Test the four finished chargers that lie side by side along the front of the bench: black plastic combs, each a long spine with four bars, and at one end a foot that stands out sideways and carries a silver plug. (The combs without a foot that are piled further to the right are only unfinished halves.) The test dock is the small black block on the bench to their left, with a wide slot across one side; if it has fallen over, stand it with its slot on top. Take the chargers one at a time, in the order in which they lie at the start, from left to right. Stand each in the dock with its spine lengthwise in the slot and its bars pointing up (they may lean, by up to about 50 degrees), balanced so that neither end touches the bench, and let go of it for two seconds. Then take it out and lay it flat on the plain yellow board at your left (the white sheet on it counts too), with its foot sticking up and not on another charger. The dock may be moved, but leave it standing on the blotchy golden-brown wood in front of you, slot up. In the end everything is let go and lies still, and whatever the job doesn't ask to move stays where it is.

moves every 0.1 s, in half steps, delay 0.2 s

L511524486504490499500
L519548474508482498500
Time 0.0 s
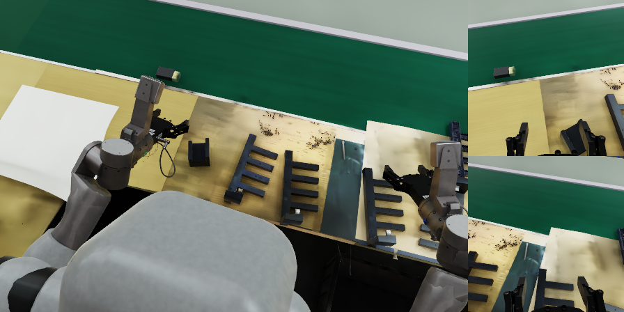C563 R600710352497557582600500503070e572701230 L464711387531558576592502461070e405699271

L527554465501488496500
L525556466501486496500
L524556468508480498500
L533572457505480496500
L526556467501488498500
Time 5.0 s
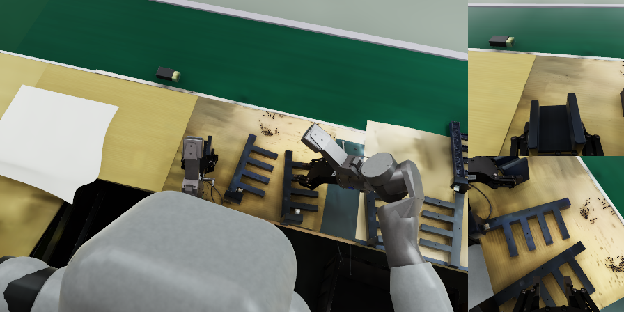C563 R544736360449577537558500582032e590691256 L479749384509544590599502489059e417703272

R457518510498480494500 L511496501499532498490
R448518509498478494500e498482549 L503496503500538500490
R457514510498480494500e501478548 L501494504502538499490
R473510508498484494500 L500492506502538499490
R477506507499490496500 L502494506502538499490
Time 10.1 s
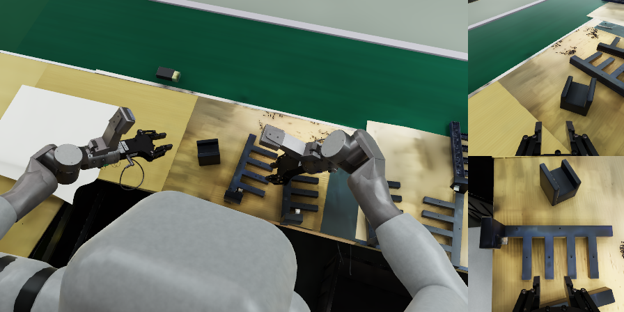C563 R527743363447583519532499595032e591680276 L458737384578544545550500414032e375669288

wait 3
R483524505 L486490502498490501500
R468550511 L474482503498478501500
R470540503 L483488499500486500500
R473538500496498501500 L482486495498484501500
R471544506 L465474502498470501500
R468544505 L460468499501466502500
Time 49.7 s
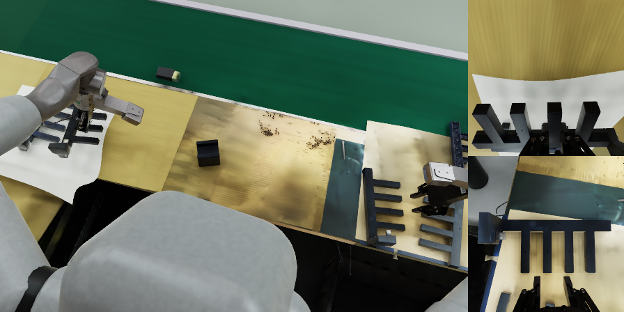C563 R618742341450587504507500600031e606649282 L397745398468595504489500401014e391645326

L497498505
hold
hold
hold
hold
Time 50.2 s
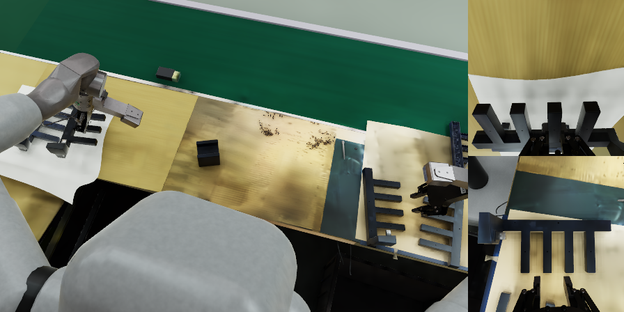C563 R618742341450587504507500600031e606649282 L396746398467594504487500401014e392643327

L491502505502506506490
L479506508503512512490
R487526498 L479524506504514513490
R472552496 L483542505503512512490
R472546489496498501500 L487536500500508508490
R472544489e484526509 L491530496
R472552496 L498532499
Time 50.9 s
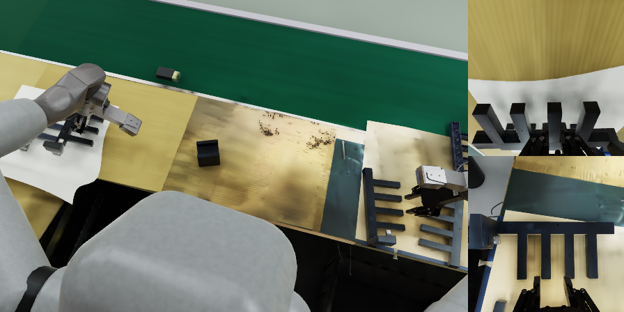C563 R615747341451587504507499600031e605651282 L392750400459591511478502403014e393645327

R471552492 L499524496500500500519
R477540492 L499510498500500500519
R490522495498500501476e485520506 L500500500500498500515
R496510495498500501476e489514505
R501504496498500501485
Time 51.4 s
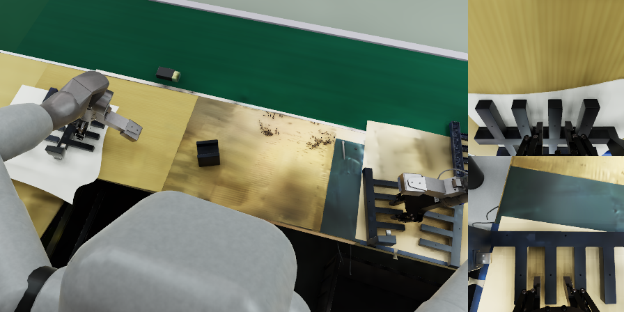C563 R609756341450587504507500600027e603656284 L391755400458590511477501403030e395648328

R501504496498500501493
R499504498500500500493
R499504496500500500493
R499504496 L507472496
R499504496 L515444496
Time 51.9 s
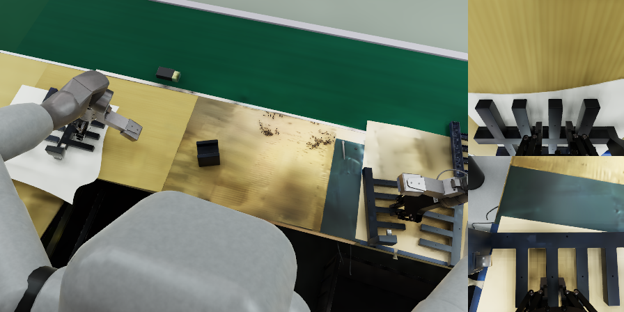C563 R609757341450586503506500600014e602657284 L391755400458590511477501403031e395647328

R501504496 L515450502
R499470496 L522458498499490488500e491466498
R499436496 L526454488496480478500e488466495
R484420509502492493490 L520456498498478480500
R467428522504486486490 L518474499500478479500
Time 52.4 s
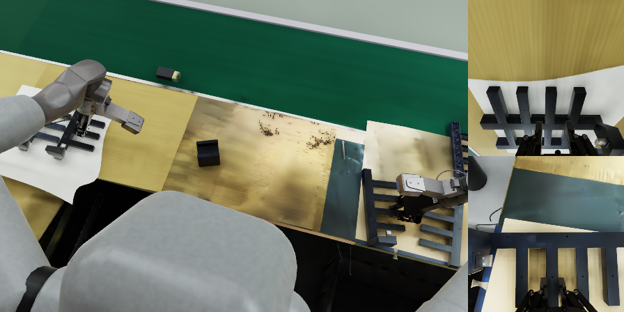C563 R608754339450587502506502600014e604653283 L396745398463593507483500401031e392642327

R457440523503482489490 L514486498501482483500
R453454524504480484490 L510486497501480481500
R445466524504476478490e505464496 L517486495500476477500
R450472521504482486490e503484495 L508488498502482485500
R445472526507482488490 L509488495502482485500e489486491
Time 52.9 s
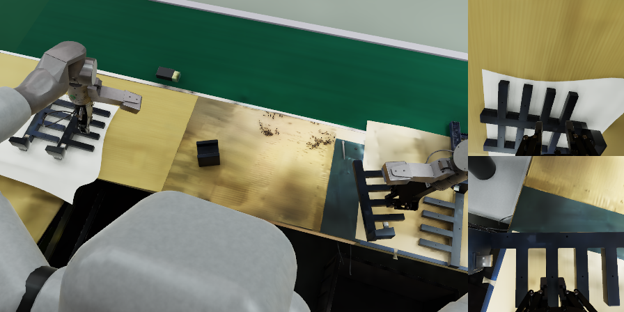C563 R600742342463593495493502600014e609636281 L401740396481598501502501400031e389639325

R448476521505478480490 L519488492502478479500e483486486
R450476521505480488490 L506488498502486487500
R452476520506480486490 L508488498504484484500
R448478521508478479490 L520486496506478477500
R445478520507480488490e489490514 L512490497504484486500
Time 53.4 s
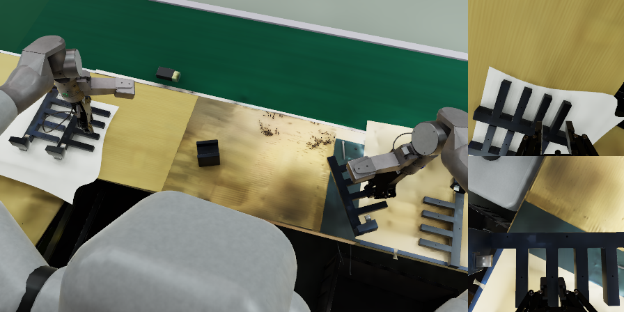C563 R589737347478597493476501597014e608631283 L404737395496600500519501402031e386638322

R452478520506480486490e487492514 L513492494504484486500
R444480521509478481490 L521488494506478479500
R446482516507480488490 L508490493506484486500
R450478521509480489490 L510490493506484486500
R447478526511478482490 L521488492508478479500
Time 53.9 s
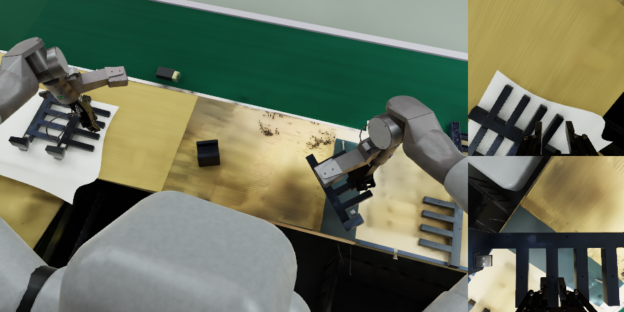C563 R576733351495600496459501591014e604627288 L408734395512599505536501407031e381638316

R449482519509482487490 L511490495506484486500
R451482516511480486490 L510490493509484487500
R444480523513476482490 L519486494511478482500
R449484517509480489490 L510492491507484488500
R451486518511480488490 L512492490509484487500
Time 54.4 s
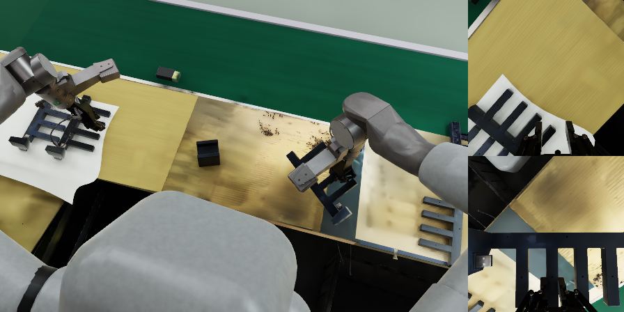C563 R565729356509600505445501583014e598623294 L412731394525596516552501414031e375638309

R445482524516476483490 L519488492513478482500
R448486515511480488490 L510492491509486489500
R453488516512482490490 L512492490509486489500
R445484524516478485490 L521486494516478483500
R451488516512480490490 L510492491509484489500
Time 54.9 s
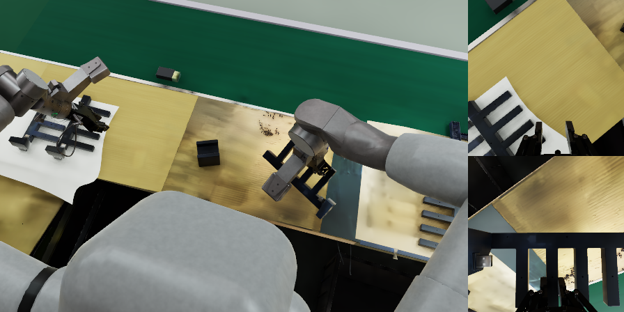C563 R553726360518597517431501573014e588620300 L416728393533590529565501424031e370638301

R453490516514480490490 L513492488510486491500
R445486524519476486490 L519486494517478487500
R450490513512482490490 L514492490512486490500
R454492515512482492490e471504515 L513496486510486491500
R445490524519476488490e463508517 L516488491517476487500
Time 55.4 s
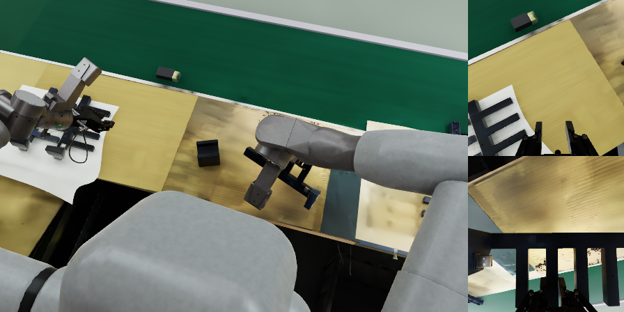C563 R540724365524591533419500559014e579618306 L419725392536581546577501437031e367636293

R451496510512482492490 L514496485510486491500
R448498509513482494490 L516498485510486493500
R442494521520476490490 L517488493519478488500
R451498510512482492490 L516496485512486490500
R453500512513482494490e480524510 L514498483510486493500
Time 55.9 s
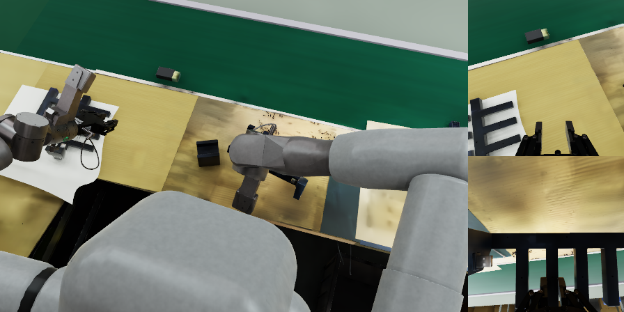C563 R529722370525583550411500545014e571619309 L422721392534570562587501451031e366634288

R442496523521476494490e478532511 L516488491519478492500
R452504508513484496490 L517498487511486495500
R452502508513484496490 L519500486509490495500
R442498521521476494490 L517490493515482494500
R454500513513482496490e491532505 L518498489509490495500
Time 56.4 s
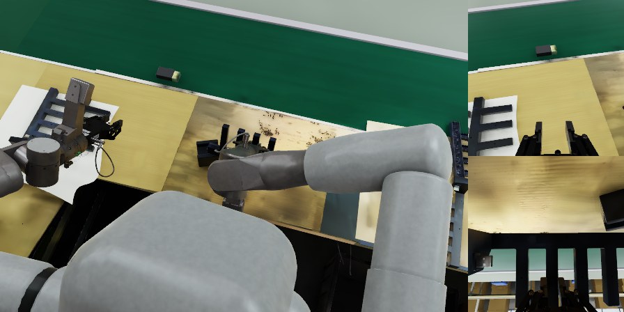C563 R516721374520574565404500529014e563623312 L425719390528559576594501465031e366634287

R456502513514482498490e499542504 L517502487507492496500
R445502520521478500490 L508496493512488497500
R457504510514484498490 L514500492505494496500
R460502507512486499490e494536502 L510502493503496497500
R457496517516484499490e502546499 L505498496504494499500
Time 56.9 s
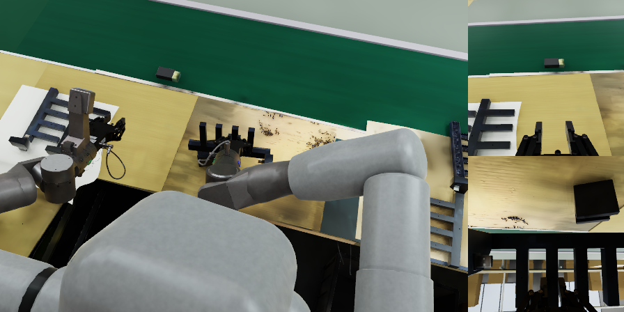C563 R503720379508561579401500511014e558629313 L427717389521550584597501476031e366636290

R460506512513486500490 L508500493504496499500
R477504507508492500490 L507500496
R478502504509492502490e510534497 L505502494
R477502507509490502490e515544496 L503500497
R485510504504494501490 L503500497502498499500
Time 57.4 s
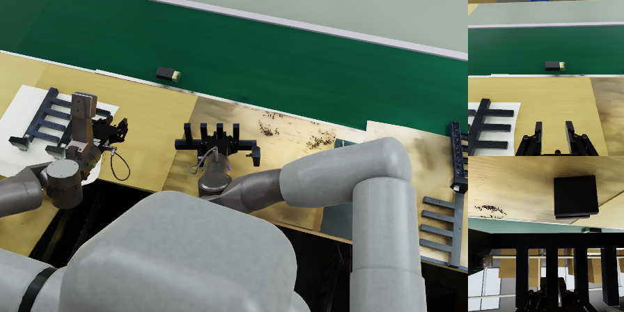C563 R493720382499551586400500499014e556636313 L428717388518547586598500479031e367637292

R485506506504494501490
R485502506506494500490e509530495 L505502496
R487502504506494500490e512534492
R492506502502498501490
R491504505502496501490
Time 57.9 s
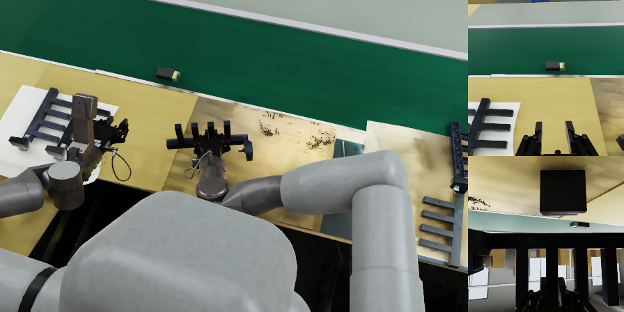C563 R488720383493546589400501492014e558644312 L429717388518547587598500480031e367637292

R489500505504496501490e508522493
R495500504e509520495
R502504501
R503500503
R503498503
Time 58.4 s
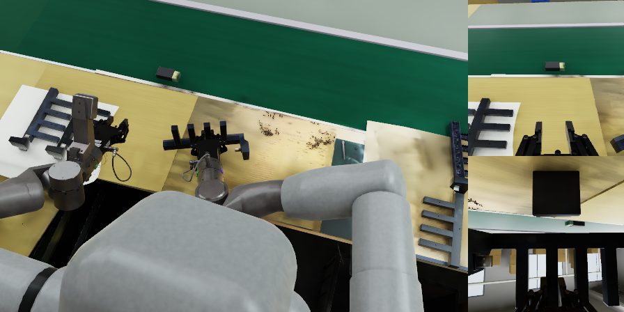C563 R486721383490544589401500489014e559649311 L429717388518547587598500480031e367637292

R503498503
R502498501
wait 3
R491510498502496501490
R484524494506492505490
R489546484503494503490
R496560478e503562480
R497552482e506560477
R506546484
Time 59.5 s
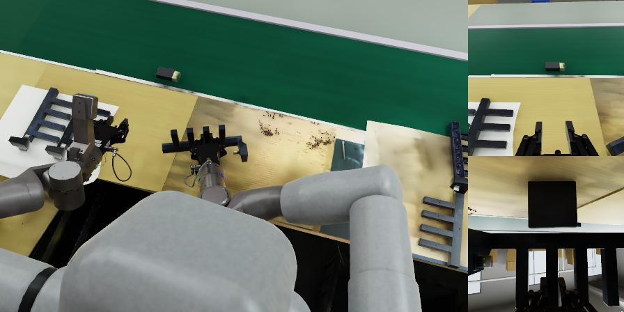C563 R485726382486541590401499485014e559653310 L429717388518547587598500480031e367637292

R502522493
R501508496
R499502498500500500518
R499502498500500500518
R499502498500500500515
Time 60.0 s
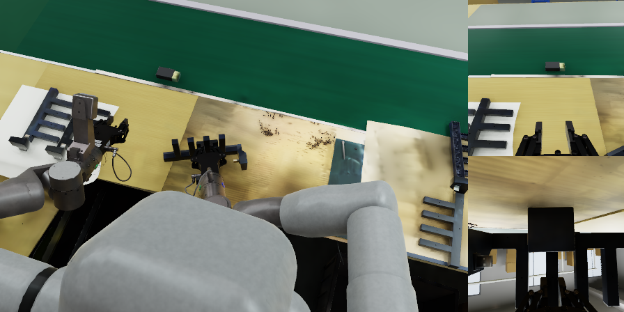C563 R485733380487541590401499486015e559660308 L429717388518547587598500480031e367637292

hold
hold
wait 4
R502478479
R505456459
R503460468e532498495
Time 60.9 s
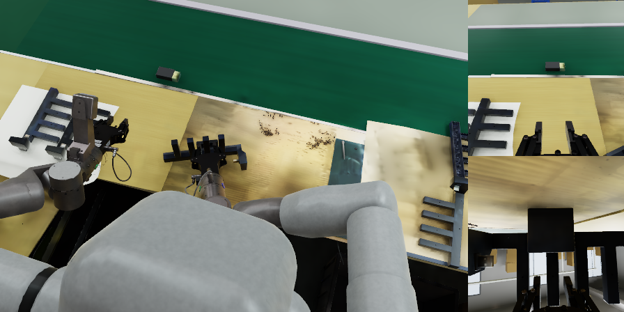C563 R485732378487542590401499486031e561660307 L429717388518547587598500480031e367637292

R531476478498508499500e540508488
R561490474492518500500
R566490470490518501500
R569492480490520501500
R573496487492522500500
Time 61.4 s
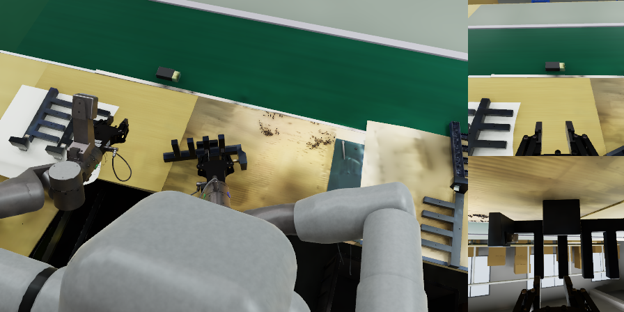C563 R493726371494544589400499493031e567659306 L429717388518547587598500480031e367637292

R576500488492524500500
R550500494494516500500e526502488
R548500494494514502500
R563504488490520503500
R576502490490522501500
